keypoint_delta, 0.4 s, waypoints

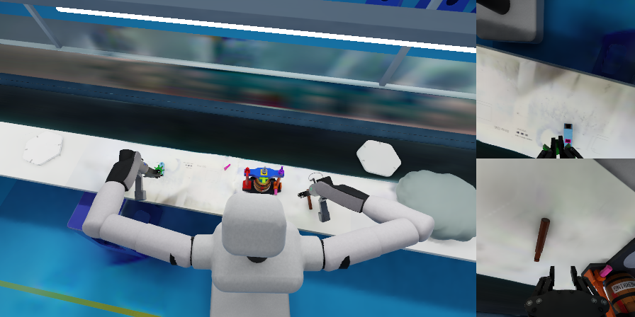R 302 1223 447, -15 96 25, -96 -7 -29, 27. L -440 1180 533, 17 97 16, -98 18 -7, 4. Camera 1297, -2 88 47, 100 2 0

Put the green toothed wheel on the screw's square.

R611515519510505474516505491 L591456517534491523524488520
